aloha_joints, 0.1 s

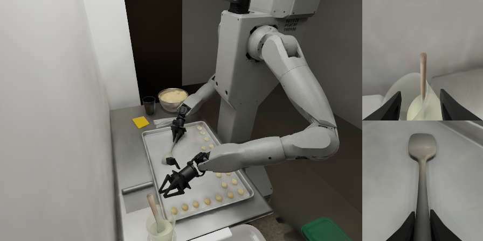R joints 14 -23 26 100 -1 -13 28, 414 -13 19, 49 73 -49, 83 -56 -2, 17. L joints 5 61 -38 -99 39 9 -47, 601 455 185, 92 34 -18, 20 -82 -53, 45. Camera 693 948 883, -26 -78 -58, -95 31 0
[0.089, 1.069, -0.662, -1.736, 0.689, 0.153, -0.826, 0.50, 0.237, -0.406, 0.457, 1.742, -0.020, -0.235, 0.484, 0.19]

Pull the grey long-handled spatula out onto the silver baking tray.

[0.087, 1.066, -0.655, -1.739, 0.686, 0.159, -0.822, 0.50, 0.236, -0.406, 0.457, 1.742, -0.020, -0.235, 0.484, 0.00]
